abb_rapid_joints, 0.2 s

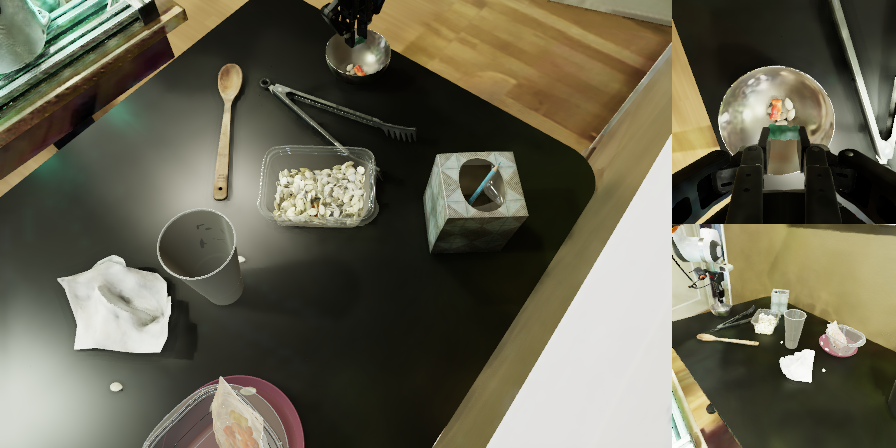R joints 34 35 10 -113 -13 148 60, 445 429 103, 2 2 -100, -16 -99 -2, 27. Camera 877 -109 723, -30 34 -89, 75 66 0
MoveAbsJ [33.5,35.5,10.1,-112.6,-12.6,148.0,60.5], vmax, fine, tool0;
g_MoveTo 26.6;

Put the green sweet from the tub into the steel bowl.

MoveAbsJ [34.8,41.7,9.9,-108.4,-14.1,148.3,60.2], vmax, fine, tool0;
g_MoveTo 0.0;
